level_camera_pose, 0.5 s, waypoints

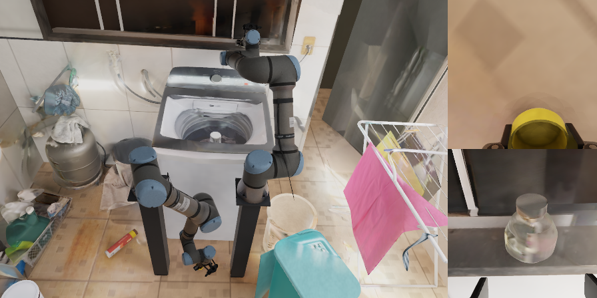R 194 812 1847, 0 53 85, 100 -1 0, 87. L -40 1966 956, -19 96 18, -70 0 -71, 51. Camera 1996, 4 68 73, 100 -6 0
R549703712500553585600499500087 L490991489481596518430500429051

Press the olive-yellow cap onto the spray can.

R549703712500553585600499500088 L490982489481596518430500429011
